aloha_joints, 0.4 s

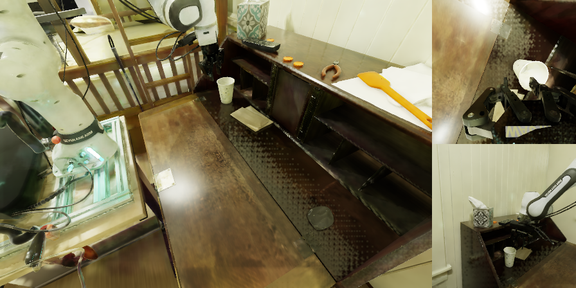R joints -2 10 10 -132 2 151 75, 558 84 165, 13 6 -99, 92 37 15, 49. Camera 238 -633 526, 25 65 -72, 89 -45 -8
[-0.040, 0.171, 0.177, -2.302, 0.028, 2.635, 1.303, 0.56]

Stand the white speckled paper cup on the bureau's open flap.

[-0.039, 0.180, 0.172, -2.289, 0.012, 2.640, 1.324, 0.55]
